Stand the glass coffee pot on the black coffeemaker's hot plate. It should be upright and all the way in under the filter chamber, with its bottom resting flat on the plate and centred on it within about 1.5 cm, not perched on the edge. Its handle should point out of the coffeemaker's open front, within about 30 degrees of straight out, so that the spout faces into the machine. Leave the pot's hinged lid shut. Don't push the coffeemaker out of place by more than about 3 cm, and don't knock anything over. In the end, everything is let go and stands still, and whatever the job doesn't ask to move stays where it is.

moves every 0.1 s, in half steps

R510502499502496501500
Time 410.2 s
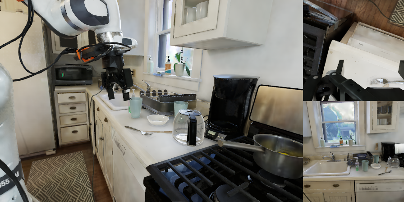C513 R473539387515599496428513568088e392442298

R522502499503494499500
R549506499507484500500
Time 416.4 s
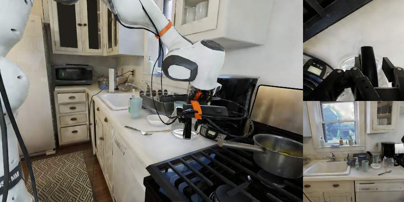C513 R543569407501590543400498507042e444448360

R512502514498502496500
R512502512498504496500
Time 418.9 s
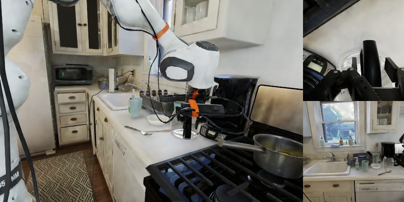C513 R543569412504591542400501509050e444448362

R494498541
R501498538500500500493
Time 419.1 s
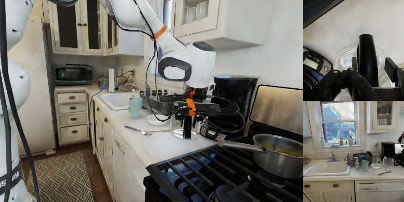C513 R542569415504591542400500508049e443448362

R509498536500500500493
R513498533500502500495
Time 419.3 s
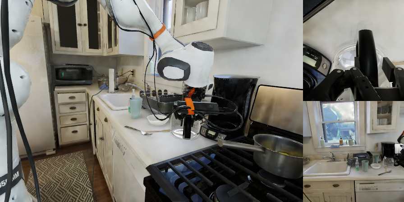C513 R541568418504590543400500508043e443448363

R514500532
R515504525
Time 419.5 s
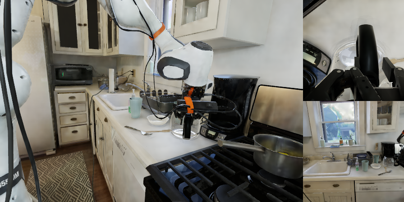C513 R541568420504590543400500509043e443448363

R516508524
R516510524
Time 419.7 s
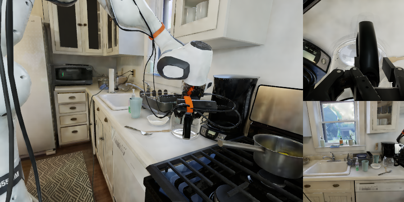C513 R541567421504590543400500509043e443449363

R518512525
R518512525
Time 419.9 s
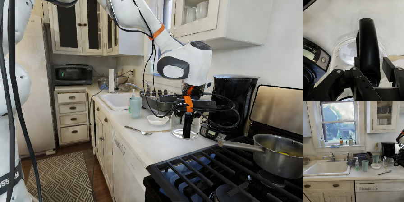C513 R541567422504590543400500509043e443449363

R516512519
R517512515
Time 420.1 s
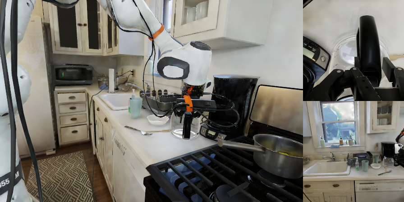C513 R542567423504590543400500509043e443449364

R515512509
R516512508
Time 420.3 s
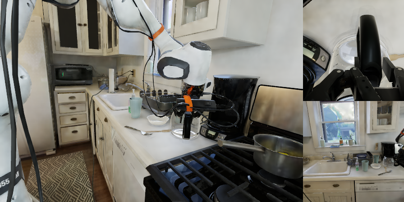C513 R542567423504590543400500509043e443449364

R515512506
R515512506
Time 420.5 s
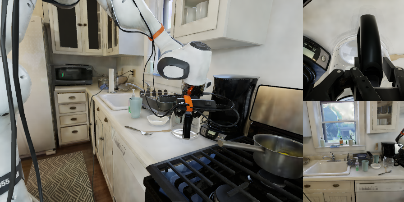C513 R542567423504590543400500509043e443449364

R513512505
R510510503
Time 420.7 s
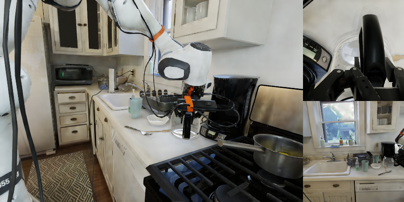C513 R543568424505591542400501509043e443451366

R506506501
hold
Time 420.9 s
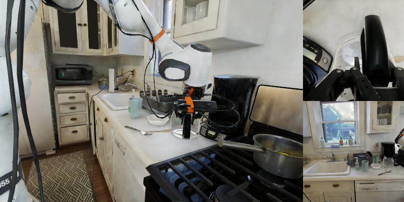C513 R544569424505591541400501509043e444451367

hold
R498494499
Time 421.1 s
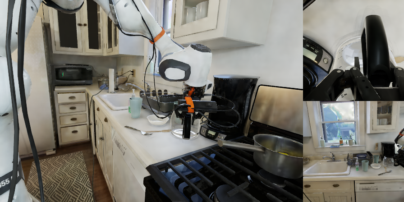C513 R544570424505591541400501509043e444452367

R498494499
R496496500
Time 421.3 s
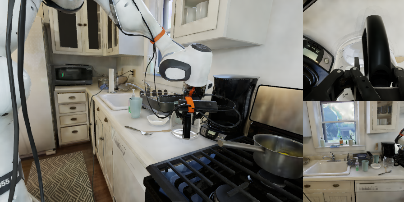C513 R544569424505591541400501510043e444452367

R495496501
R495496501
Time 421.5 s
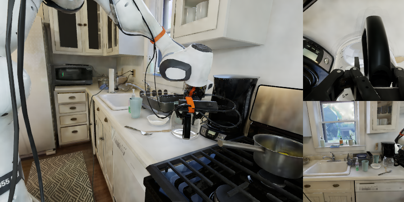C513 R544569424505591541400501510043e444452367

R495496501
R496496502
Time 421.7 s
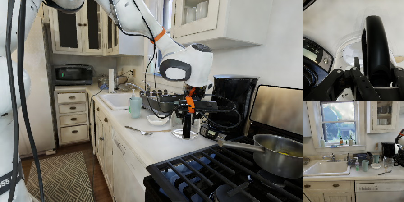C513 R544569424504591541400501509043e444452367

R496496502
R497496501
R497496501
R498496499
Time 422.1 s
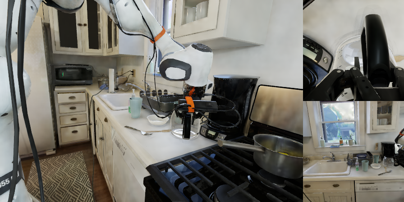C513 R544569424504591542400501509043e444451367

hold
hold
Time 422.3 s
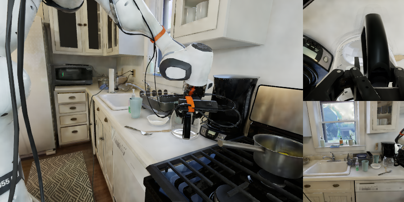C513 R544569424504591542400500509043e444451366

R497502498
R497502498
R497502498
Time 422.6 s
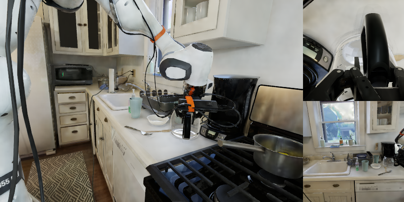C513 R544569425504591542400500509043e444451366

R497502498500498500460
R497502498500498500460
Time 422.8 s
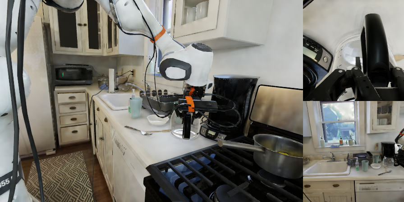C513 R544569424504591542400500509034e444451366

R498502499500498500460
R498500499500498500470
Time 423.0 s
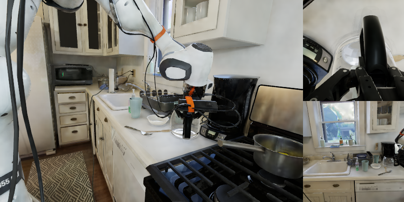C513 R544569424504591542400500509029e444451366

R498500499500498500471
R498500499500498500471
hold
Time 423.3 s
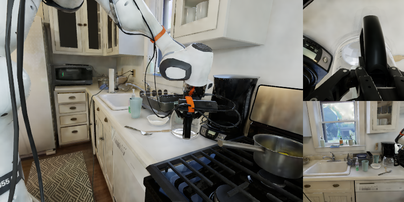C513 R544569424504591542400500509029e444451366

hold
hold
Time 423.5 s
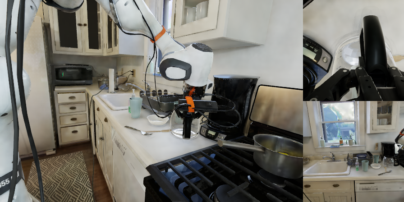C513 R543569424504591542400500509029e444451366

hold
R500490500
R501480498
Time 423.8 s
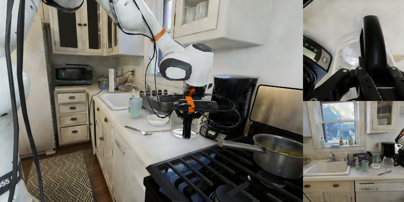C513 R543569424504591542400500508029e444451366

R500452496
R500426496
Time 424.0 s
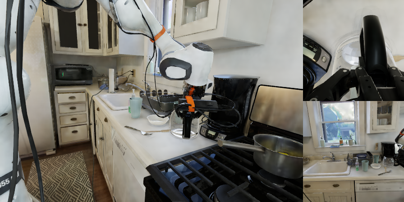C513 R543568424503591542400500507029e444450365

R503402488
R503386483
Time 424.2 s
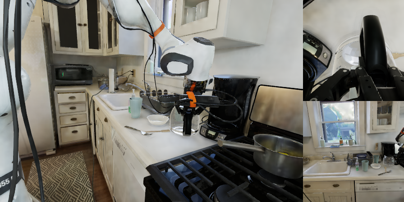C513 R543563423503591541400500506029e443448363

R502400480503518499490
R499422478502528501490
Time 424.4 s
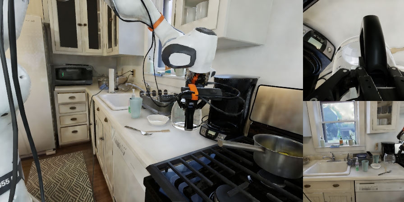C513 R544556421504591542400500509029e441446359

R496448479500540500490
R498464480498550499490
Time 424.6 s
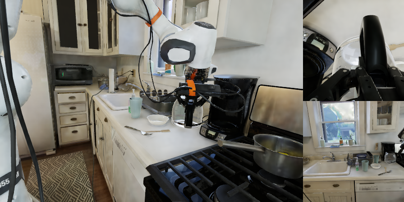C513 R543553419506591541401499517029e440444355

R502474478498556496490
R502476478499556497490
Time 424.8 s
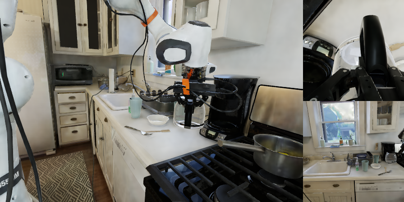C513 R543553417511591539404499529029e438442354

R504476474500558496490
R508474472502558497490
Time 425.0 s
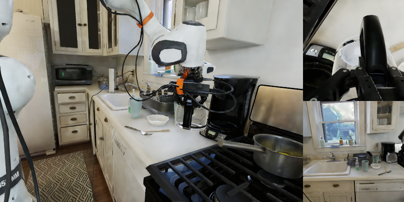C513 R543554415515592536409499541029e436441352

R512474472503558495490
R513474475503558495490
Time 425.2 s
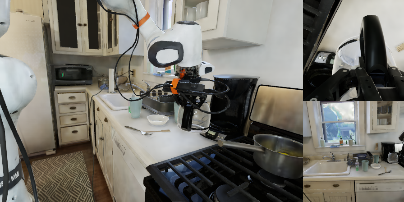C513 R543554412520592533415499553029e435440350

R516476481504558493490
R517476487504556493490
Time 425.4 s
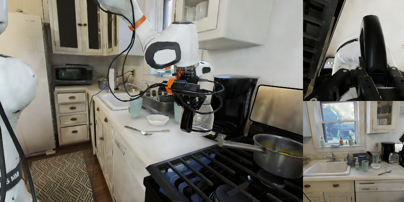C513 R543554410524593529423499564029e434440349

R525478494505548491490
R532480498505538491490
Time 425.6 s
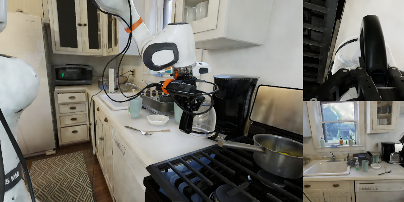C513 R542555409526593527430499572029e433439349

R537480501505530491490
R541480506503520490490
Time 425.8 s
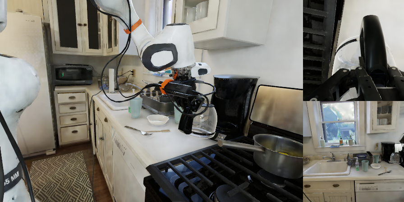C513 R542555408527593526434498575029e433439349

R545482511502514489490
R549484515500512488490
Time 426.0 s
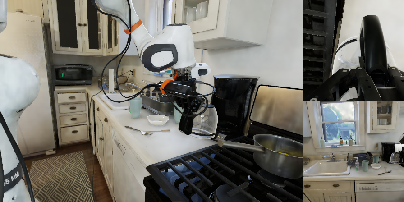C513 R543555408527593526435498576029e433440349

R550484518500510488490
R551480519502510489490
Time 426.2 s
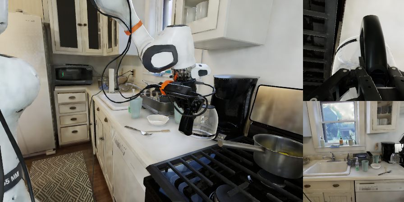C513 R543556408527593525435498576029e434440350

R549478520503510488490
R547476519503510488490
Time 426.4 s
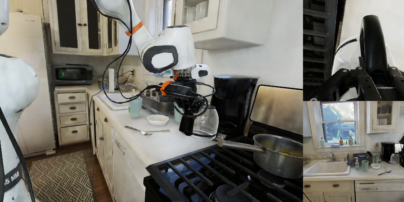C513 R544557408528593525436499577029e434440351

R544474517503508488490
R544474517503508490490
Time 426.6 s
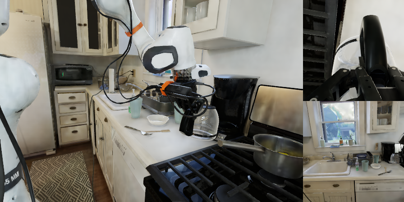C513 R544557408528593525436499577029e434440351

R542472516503508490490
R537476515503506490490
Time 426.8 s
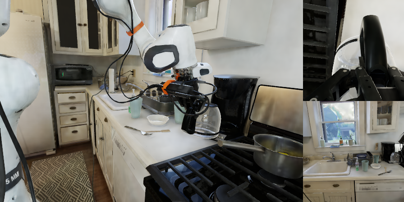C513 R547555409530592525437499578029e434441352

R524486510501506494490
R513496505
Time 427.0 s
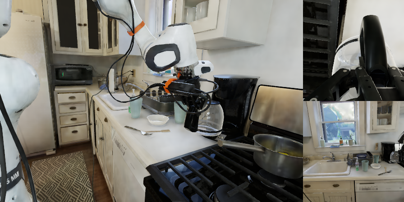C513 R549553410533591525438500579029e434441353

hold
hold
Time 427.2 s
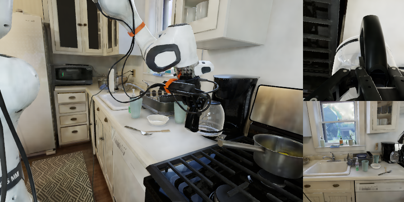C513 R549554410533591525439501579029e434442354

hold
R497498498
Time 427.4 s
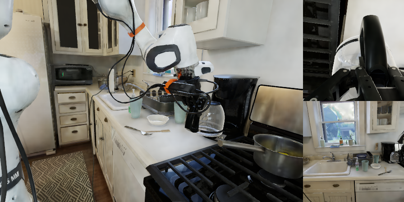C513 R549554410533591524439501579029e434442355

R496498500
R496498500
R496498500
R496498500
R496498500
R496498500
R504498505
R513498513
R530498527
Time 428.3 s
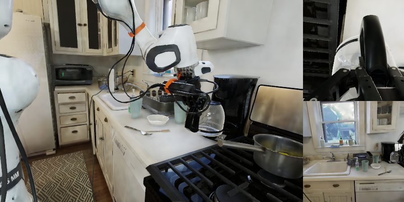C513 R550553411533591525440500580029e434442355

R546502537
R555510540
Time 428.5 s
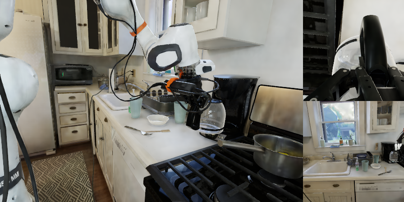C513 R552552414534590527440499580029e435443356

R559522538495494501490
R557530537495494501490
